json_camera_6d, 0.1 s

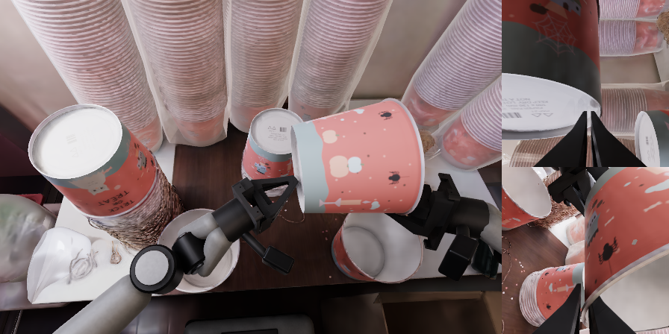R 201 54 430, -94 -16 31, -2 -86 -52, 6. L 65 26 447, 83 -51 22, 2 43 90, 3. Camera 693, 4 -47 -88
{"right": {"position": [0.201, 0.054, 0.430], "rotation": [-0.344, 0.492, -0.800, -0.024, -0.856, -0.516], "gripper": 0.006}, "left": {"position": [0.065, 0.026, 0.447], "rotation": [0.559, 0.745, -0.364, 0.020, 0.427, 0.904], "gripper": 0.003}}

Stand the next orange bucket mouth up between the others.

{"right": {"position": [0.199, 0.055, 0.429], "rotation": [-0.337, 0.492, -0.802, -0.021, -0.856, -0.516], "gripper": 0.003}, "left": {"position": [0.065, 0.026, 0.447], "rotation": [0.559, 0.745, -0.363, 0.019, 0.427, 0.904], "gripper": 0.029}}
